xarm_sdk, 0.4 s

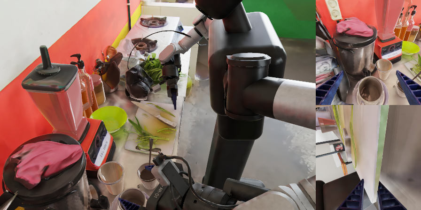R 202 -195 30, -15 85 -50, 1 -50 -87, 23. L 246 409 303, 88 -39 -28, -41 -91 -1, 103. Camera 138 718 823, 12 -75 -64, -99 -16 -1
right.set_servo_cartesian([201.9, -194.8, 29.5, -119.9, 3.7, 8.0])
right.set_gripper_position(192)
left.set_servo_cartesian([246.0, 409.0, 303.2, -178.2, -74.0, -25.8])
left.set_gripper_position(850)

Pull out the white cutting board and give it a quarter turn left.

right.set_servo_cartesian([202.4, -196.2, 29.0, -120.2, 3.7, 8.0])
right.set_gripper_position(110)
